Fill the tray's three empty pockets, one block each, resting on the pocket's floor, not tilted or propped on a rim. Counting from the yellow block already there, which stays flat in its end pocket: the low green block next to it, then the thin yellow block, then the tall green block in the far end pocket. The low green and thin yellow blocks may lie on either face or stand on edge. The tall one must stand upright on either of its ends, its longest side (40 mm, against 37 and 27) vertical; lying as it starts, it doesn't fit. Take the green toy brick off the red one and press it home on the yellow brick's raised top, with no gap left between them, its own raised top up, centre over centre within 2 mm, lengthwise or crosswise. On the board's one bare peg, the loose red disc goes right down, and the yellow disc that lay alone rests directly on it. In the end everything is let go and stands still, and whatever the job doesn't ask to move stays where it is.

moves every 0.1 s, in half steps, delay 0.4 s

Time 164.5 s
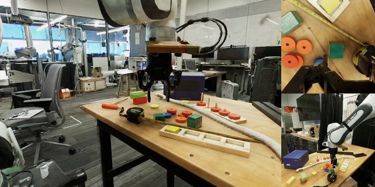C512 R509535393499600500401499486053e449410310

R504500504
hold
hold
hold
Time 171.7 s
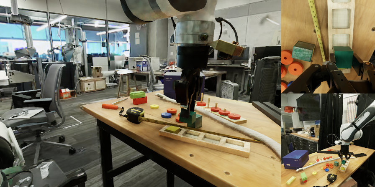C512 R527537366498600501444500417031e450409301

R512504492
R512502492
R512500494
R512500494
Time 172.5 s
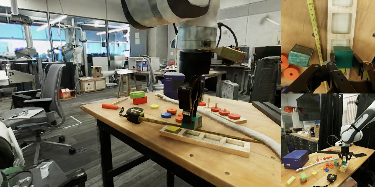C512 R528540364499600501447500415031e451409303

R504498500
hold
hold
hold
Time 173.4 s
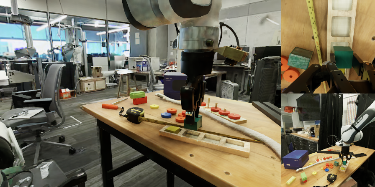C512 R529540363500600500448500415031e451409303

R498510500
R496518500
R496522500
R498524500
R498524502
R496520502
R496516504
R494516504
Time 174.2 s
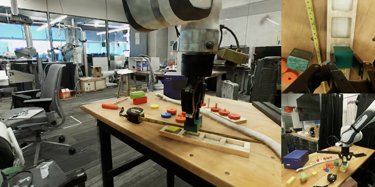C512 R529542363499600499448499415031e452409304

R494514504
R492512504
R492508504
R492508504
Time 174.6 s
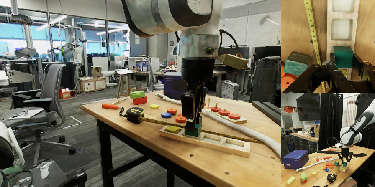C512 R530544363499600498448498415031e453410306

R492508504
R492508504
R492508504
R492508502
R490508500
R490508500
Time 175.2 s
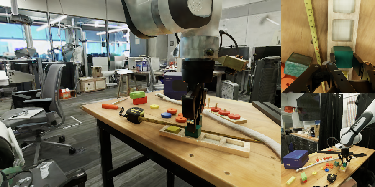C512 R530545363500600499448499415031e454410307

R490508500
R490490500
R490472500
R490472500
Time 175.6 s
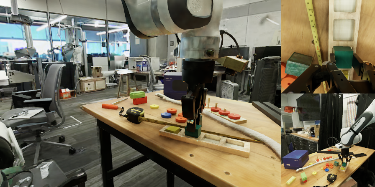C512 R530545363500600500447500415031e454410306

R490472498
R490474498
R490476498
R488478496
R488478496
R490480496
R492486498
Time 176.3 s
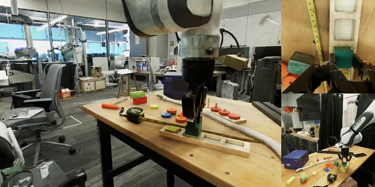C512 R530544364500600501447501415031e453410306

R496492498
hold
R500504498
R500506500
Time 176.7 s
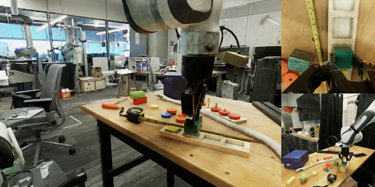C512 R529542363499600501447500415031e452409304

R500504500
hold
R504502502
R504502502
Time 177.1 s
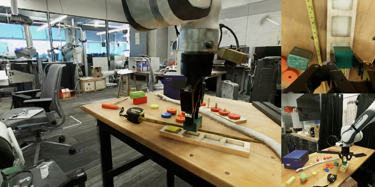C512 R529541363499600501448500415031e451409303

R504502502
R504502502
R504502502
R504502502
R504502502
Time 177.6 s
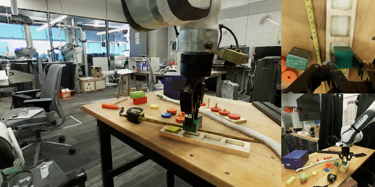C512 R528541363499600500448500415031e451409303

R504502502
R504502502
R504502502
R504500502
R504500504
R504500504
R502500504
R502500502
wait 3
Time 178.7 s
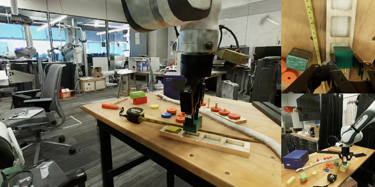C512 R529541363499600500447500415031e452409304

R500504500500498498490
R500510500
R498516500
R496520498
R496518498
R494518496
R494516496
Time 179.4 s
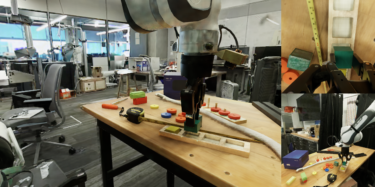C512 R529542364500600500448500415031e452409304

R494514496
R492512498
R492508498
R492508496
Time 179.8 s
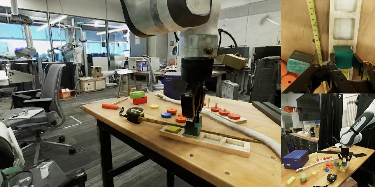C512 R530544364501600499448500415031e453410306

R492508496
R492508496
R492508496
R492508496
R492508496
R492508496
R492490496
R492472496
R492472496
R492472496
R490476494
R488480492
R490484492
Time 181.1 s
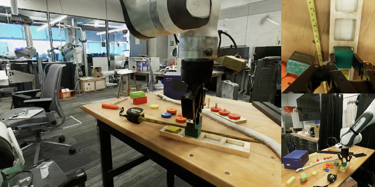C512 R530544364501600500448500415031e453410306

R492490494
R496496494
R498502494
R500504496
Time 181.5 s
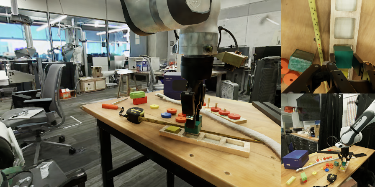C512 R529542364501600500448501415031e452409305

R500504498
hold
hold
hold
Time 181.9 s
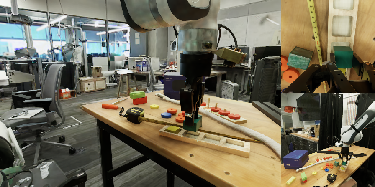C512 R529541363500600500448500414031e451409303

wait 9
R504506502
R504512502
R504518502
R504522502
R504522502
R502522502
R502520502
R502518504
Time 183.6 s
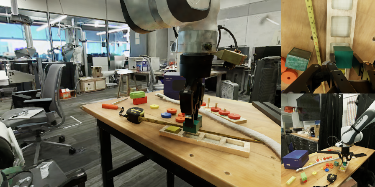C512 R529542363500600500448500415031e452409304

R500516504
R500512504
R500510504
R500506504
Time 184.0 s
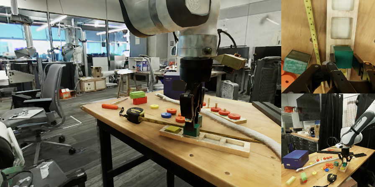C512 R529545363500600499448499415031e453409305

R500506504
R500506504
R498504504
R498502504
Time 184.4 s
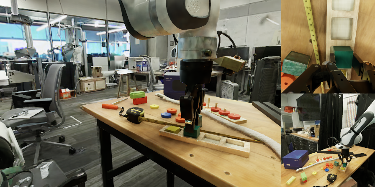C512 R529545363500600499448499415031e453410306

R500500502
hold
hold
hold
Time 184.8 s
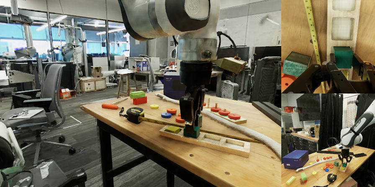C512 R529546363500600500448500415031e453410306

R500502500
R500506500
R500508500
R500510500
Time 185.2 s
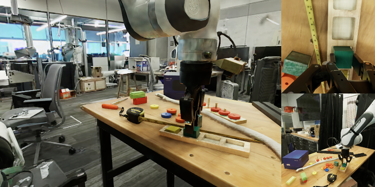C512 R529546363500600500448500414031e454410307

R500508500
R500506500
R500502500498502500515
R500500500498502500515
R500500500498502500515
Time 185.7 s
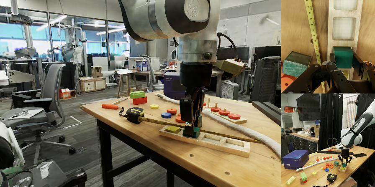C512 R529547363500600500448500414031e454410307

R500500500498502500509
hold
hold
hold
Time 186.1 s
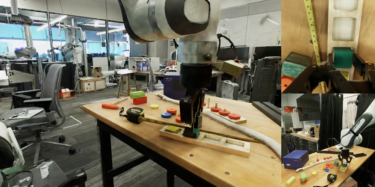C512 R529547363500600500448500414044e454410307

hold
hold
hold
hold
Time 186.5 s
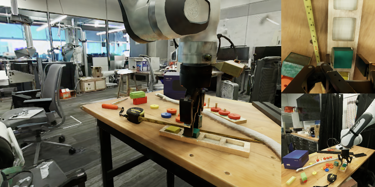C512 R529548363500600500448500415046e454410308

hold
hold
hold
hold
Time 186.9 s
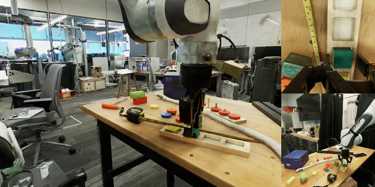C512 R529548363500600500447500415046e454410308

hold
hold
hold
R498474500
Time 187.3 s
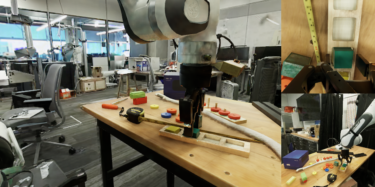C512 R529547363500600499447500415046e454410308

R498448500
R500412514502504500500
R501382528504508498500
R504396554504516498500
R504424572504524498500
R504456578502526500500
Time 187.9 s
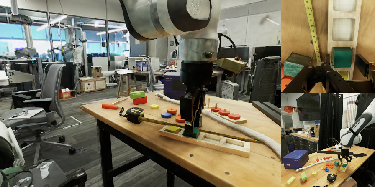C512 R530544364500600498447498415046e453410306

R507484586502528502500
R513500592502530504500
R517508594502530504500
R519510597502532504506
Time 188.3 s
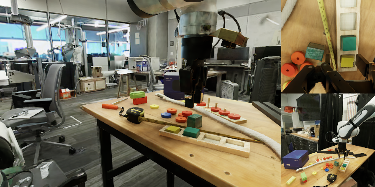C512 R531530371501600499440500420046e450409304

R519510597502532504506
R517508592502530504506
R514506572502522504500
R514512558502518504500
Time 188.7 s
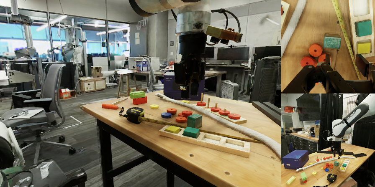C512 R532529385502600499428501431046e454411311

R511516544502516504500
R509520538502514504500
R507518534504512504500
R505516530504510504500
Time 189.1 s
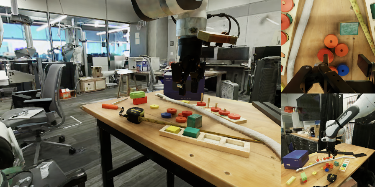C512 R534530397502600499420501440052e458413320

R505514528504508504500
R505512526504506502500
R505512524504506502500
R505510524504508502500
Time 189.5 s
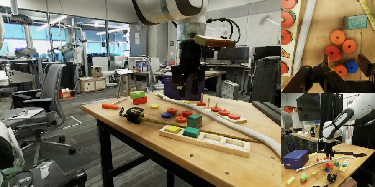C512 R535533401501600498417500445052e460415324

R503508520506506502500
R502504516506504502500
R502502514506502502500
R502500512506502502500
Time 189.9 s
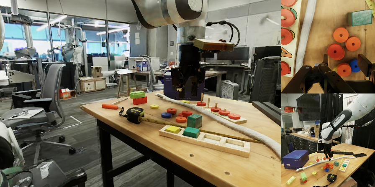C512 R536534403501600498415499447052e461416326

R502500510506502502500
R502500510506502502500
R502502508
R504502506
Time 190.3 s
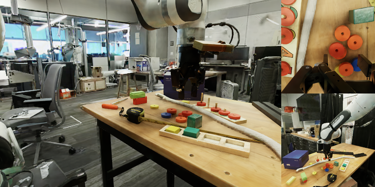C512 R536535404501600498415499447052e461417327

R506502502
R504502500
R504500498
R504500498
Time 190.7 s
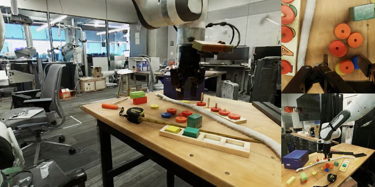C512 R535535405500600499414499449052e461417327

R502500496
R502500496
hold
hold
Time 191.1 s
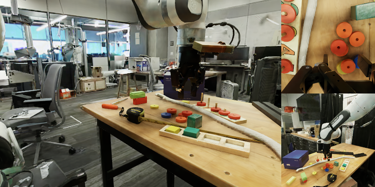C512 R536535406500600500414500448052e462417328

hold
hold
R498522500
R498540500
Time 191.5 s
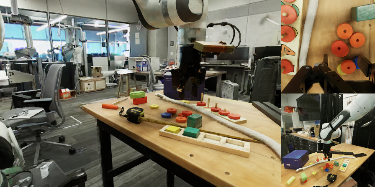C512 R536535405500600500414500448052e462417328

R498552500
R498544498
R498538498
R496530498
R496526500
R496524498
R494524500
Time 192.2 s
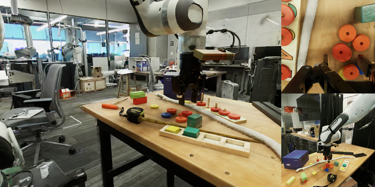C512 R537541405500600500414500448052e463419330

R494522500
R494522500
R494520500
R494514498
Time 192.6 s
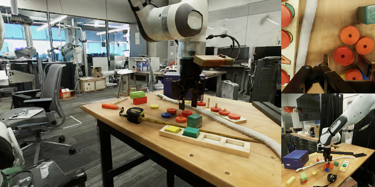C512 R537546405500600500414500448052e464420332

R494508498
R494504500
R494500500
R494500500
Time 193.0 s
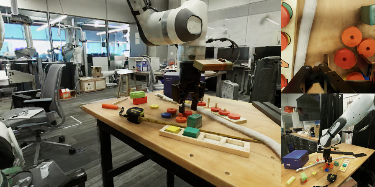C512 R537548405500600500414500448052e465421333

R494500498
R494500498
R496498498
R498498498
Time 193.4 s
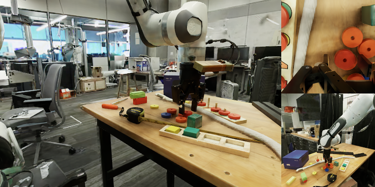C512 R537549405500600500414500448052e465421334

R498496498
R498496498
R498496498
R498496498
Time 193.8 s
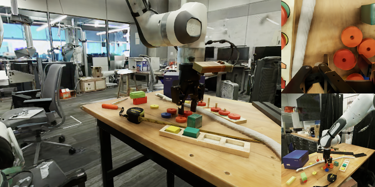C512 R536549405500600500414500448052e465421333

R498496498
hold
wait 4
R500502502498500500460
R500500502498500500460
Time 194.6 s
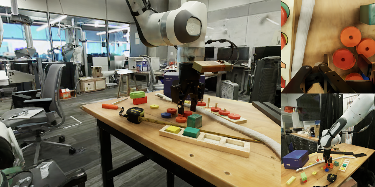C512 R536549405500600500414500448052e465421333

R502500502498500500460
R502500500498500500460
R502500500498500500465
R502500500498500500465
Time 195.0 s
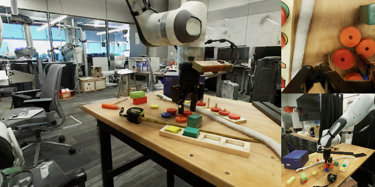C512 R536549405500600500415500448041e465421333

R502500500498500500465
hold
hold
hold
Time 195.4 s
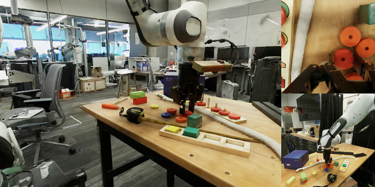C512 R536549405500600500415500448036e465421333

hold
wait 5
R502504500
R502504500
hold
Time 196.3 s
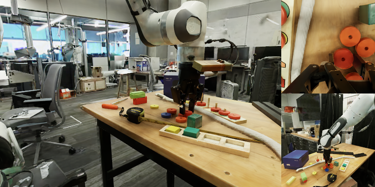C512 R536548405500600500415500448036e465421333

hold
hold
hold
hold
R500474500
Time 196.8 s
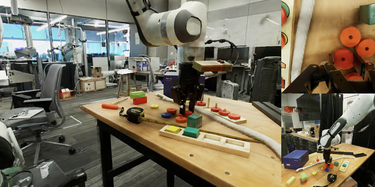C512 R536549405500600499415500448036e465420333

R500446500
R502404502502502498490
R502366502
R520364515516506490490
R539378529527508483490
R553422536533512477490
R563460544537514473490
R563492546539516471490
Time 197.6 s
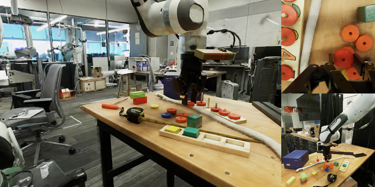C512 R539535407502600501414502449036e463418330

R555508542537516475490
R543514533529514479490
R533522523524510485490
R524526515518508489490
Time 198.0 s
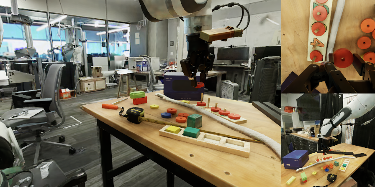C512 R550524414516597516413522456036e462416326

R518528509516506492490
R514526508512504494490
R510522506512504494490
R508518506510502494490
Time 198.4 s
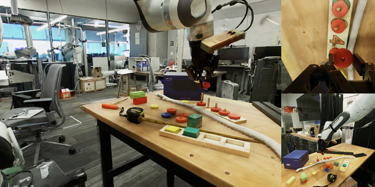C512 R556527419526593526413534464036e463418328

R506516504510502494490
R504514504510502496490
R504514504510502496490
R502508502510502496490
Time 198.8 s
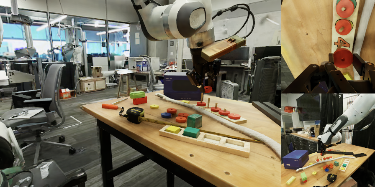C512 R558530420529592528413537467036e464419331

R500504500508500498490
R498500498508500498490
R498498498506500498490
R498496496506498498490
